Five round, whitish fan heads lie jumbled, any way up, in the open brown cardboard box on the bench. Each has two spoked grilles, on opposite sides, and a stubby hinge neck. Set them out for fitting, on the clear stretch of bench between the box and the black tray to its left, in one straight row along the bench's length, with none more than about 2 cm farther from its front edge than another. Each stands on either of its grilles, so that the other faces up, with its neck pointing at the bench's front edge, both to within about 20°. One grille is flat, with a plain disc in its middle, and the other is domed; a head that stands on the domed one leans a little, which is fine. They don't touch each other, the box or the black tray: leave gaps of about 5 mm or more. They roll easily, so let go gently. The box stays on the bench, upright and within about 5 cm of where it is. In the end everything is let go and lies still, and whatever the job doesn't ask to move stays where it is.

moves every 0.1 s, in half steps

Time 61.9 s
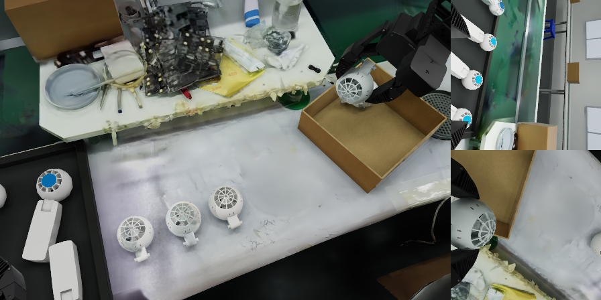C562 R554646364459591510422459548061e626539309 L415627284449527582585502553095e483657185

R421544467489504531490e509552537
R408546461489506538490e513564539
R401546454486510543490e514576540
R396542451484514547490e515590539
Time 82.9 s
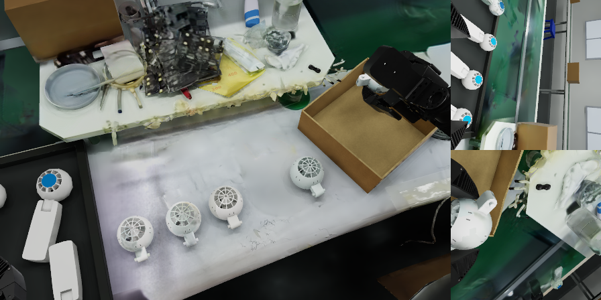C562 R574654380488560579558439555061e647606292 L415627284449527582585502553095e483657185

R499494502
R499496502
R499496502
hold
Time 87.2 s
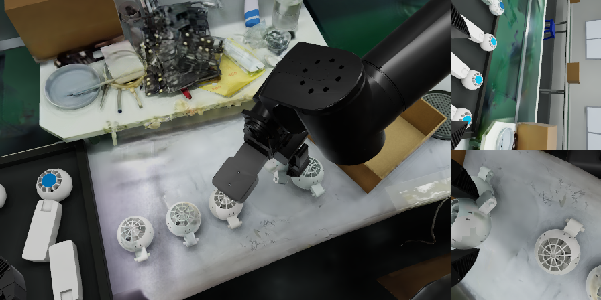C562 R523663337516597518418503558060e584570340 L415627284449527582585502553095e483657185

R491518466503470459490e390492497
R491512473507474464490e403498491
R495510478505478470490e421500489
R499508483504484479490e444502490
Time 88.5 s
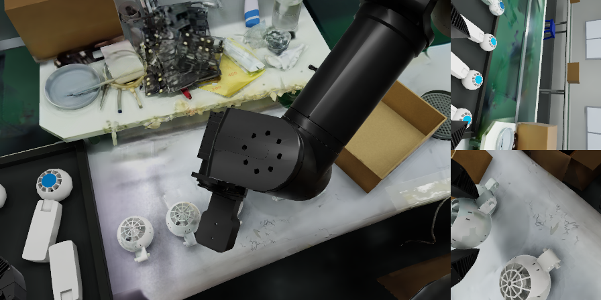C562 R521665331537588528412524542060e562569338 L415627284449527582585502553095e483657185

hold
hold
R500512500
R500524500
R500530500
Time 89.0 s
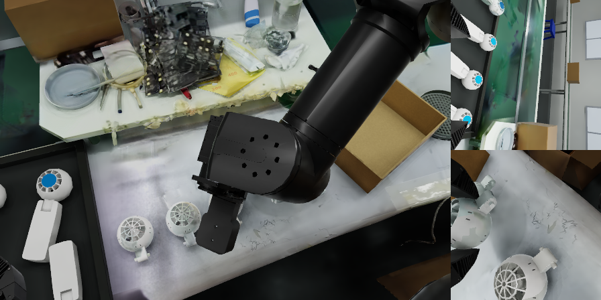C562 R521668331537588528412524542060e561571338 L415627284449527582585502553095e483657185

R500530500
R500530500500498500490
R500530500
R503532499
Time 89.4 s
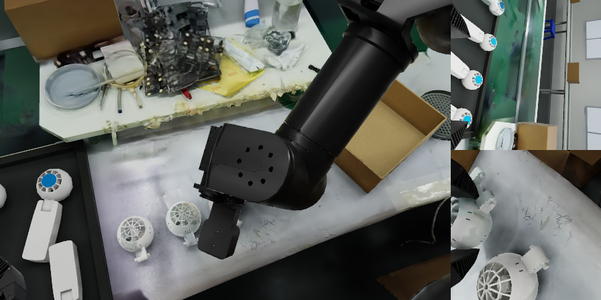C562 R521674331537589528412524541060e560575338 L415627284449527582585502553095e483657185

R500520500
R500512500
R499510502
R500508500
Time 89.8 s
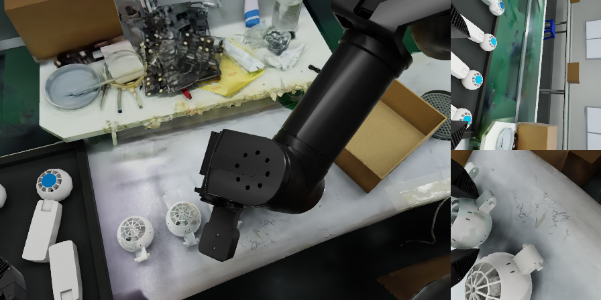C562 R521677331537589528412524541060e559577338 L415627284449527582585502553095e483657185

R500506500
R500502500499500502514
R500502500499500502509
R500500500500500500507
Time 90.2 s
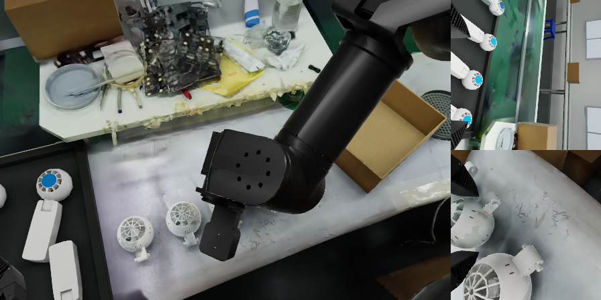C562 R522677331537589528412524541068e559577338 L415627284449527582585502553095e483657185

hold
hold
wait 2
R497488498
R493478496
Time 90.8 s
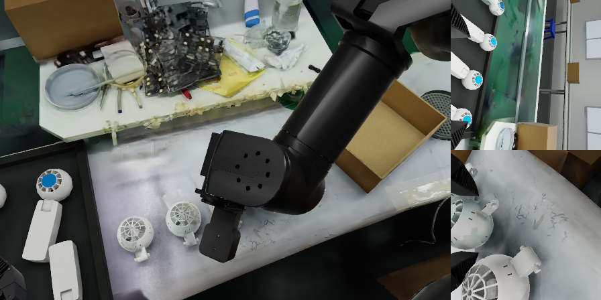C562 R522677330537589528412524541068e559577338 L415627284449527582585502553095e483657185

R489468498
R487466498
R488466497
R489468495
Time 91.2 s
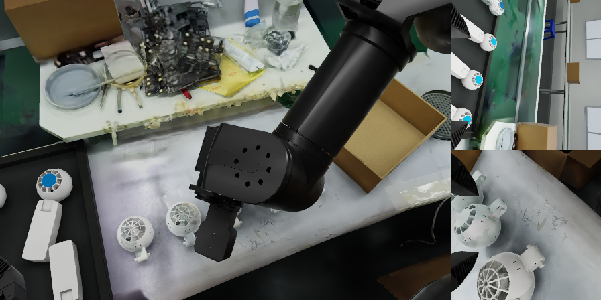C562 R520671329537589528412524541068e559574337 L415627284449527582585502553095e483657185

R491476499
R493476500
R494470501
R494464501
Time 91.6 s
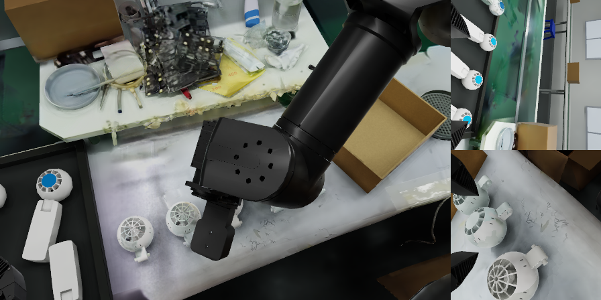C562 R519666328537589528412524541068e559570337 L415627284449527582585502553095e483657185

R494464501
R494466501e502464494
R494466501e501462491
R492474505
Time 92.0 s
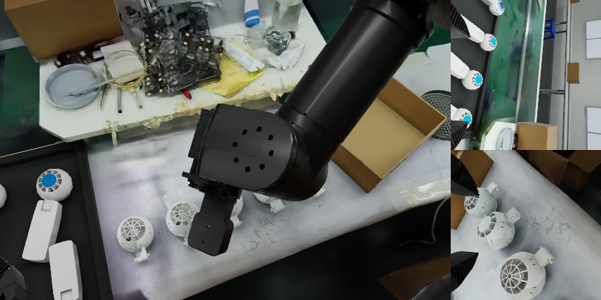C562 R519661328537589528412524541068e560565336 L415627284449527582585502553095e483657185

R496488502
R499496502
R499496502
R499496502
R499496502
hold
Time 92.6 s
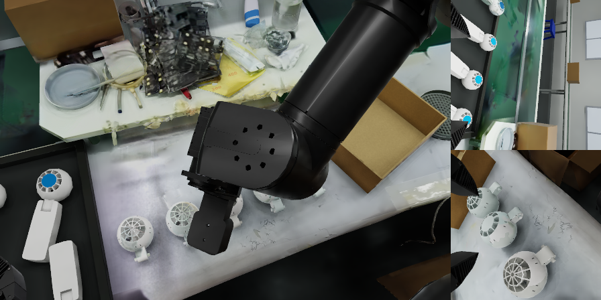C562 R519660328537589528412524541068e560564336 L415627284449527582585502553095e483657185

hold
hold
hold
hold
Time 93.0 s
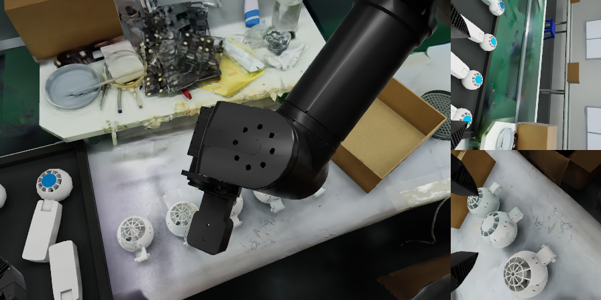C562 R519660328537589528412524541068e560564336 L415627284449527582585502553095e483657185

hold
hold
hold
hold
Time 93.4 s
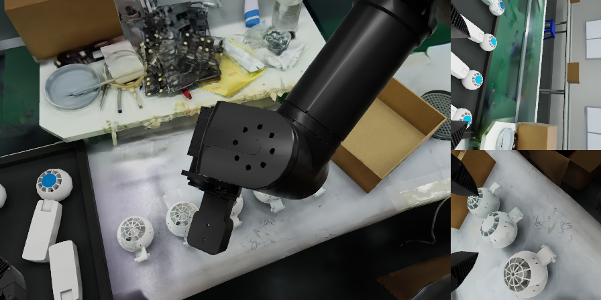C562 R519660328537589528412524541068e560564336 L415627284449527582585502553095e483657185

hold
hold
hold
hold
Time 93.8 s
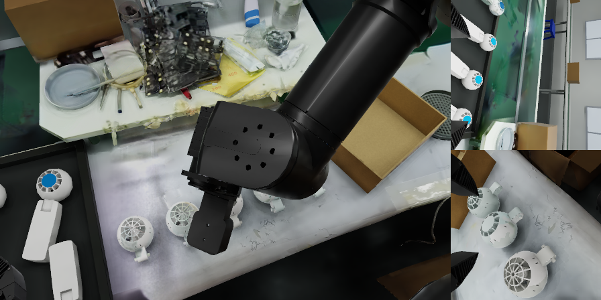C562 R519660328537589528412524541068e560564336 L415627284449527582585502553095e483657185

done
